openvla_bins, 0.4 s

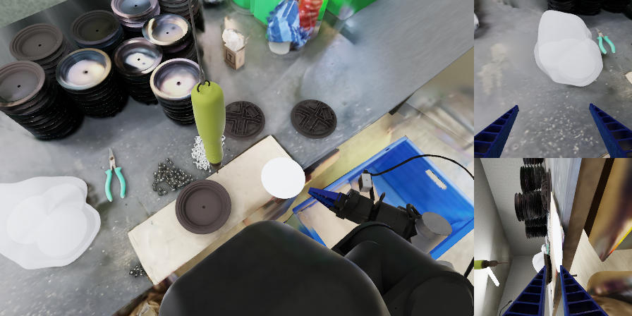R 211 92 753, -85 -43 30, 9 45 89, 21. L -489 321 501, -21 -49 85, 97 -23 11, 103. Camera 746, 0 -41 -91

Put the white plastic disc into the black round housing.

120 128 140 136 115 134 50 128 128 128 128 128 128 255
